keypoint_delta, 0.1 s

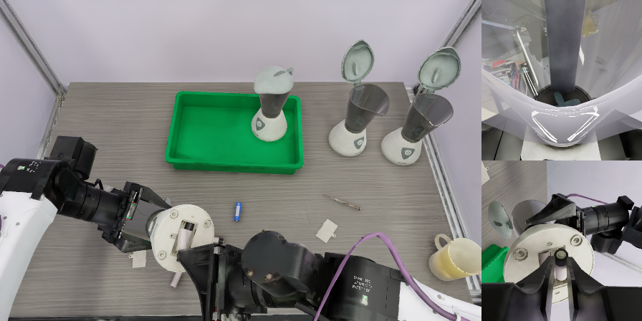R -77 523 127, -88 48 6, -48 -87 -7, 13. L -136 597 207, 74 67 -1, 31 -33 89, 61. Camera 850, 0 86 50, 100 -1 0

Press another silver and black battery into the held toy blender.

R503496520495486519508509520 L500500499488513464512487535
